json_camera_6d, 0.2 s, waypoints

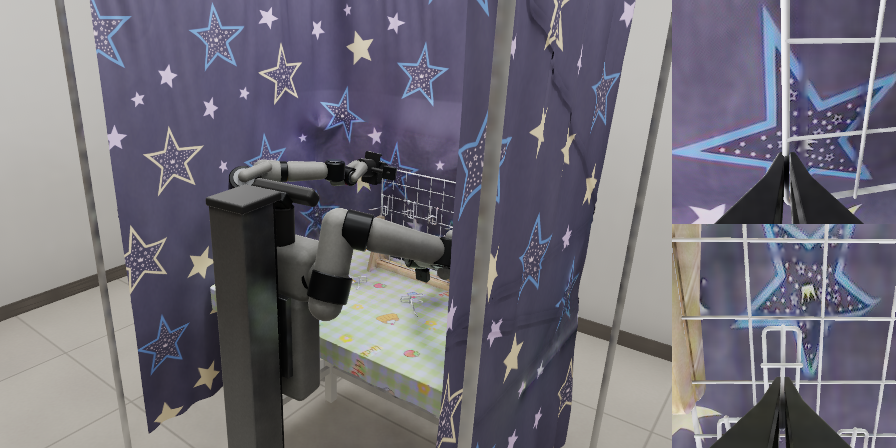R 339 67 1830, 64 -5 77, -76 -23 61, 2. L 178 -186 1934, 73 -3 68, -15 97 21, 4. Base. Camera 857, 0 -94 -34
{"right": {"position": [0.339, 0.067, 1.830], "rotation": [-0.146, 0.971, 0.188, -0.757, -0.231, 0.611], "gripper": 0.002}, "left": {"position": [0.178, -0.186, 1.934], "rotation": [0.662, 0.252, -0.705, -0.149, 0.967, 0.206], "gripper": 0.004}, "base": [0.000, 0.000, 0.000]}

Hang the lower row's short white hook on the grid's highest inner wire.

{"right": {"position": [0.312, 0.053, 1.798], "rotation": [-0.146, 0.972, 0.186, -0.754, -0.231, 0.614], "gripper": 0.000}, "left": {"position": [0.178, -0.186, 1.935], "rotation": [0.664, 0.254, -0.703, -0.143, 0.966, 0.213], "gripper": 0.000}, "base": [0.000, 0.000, -0.001]}
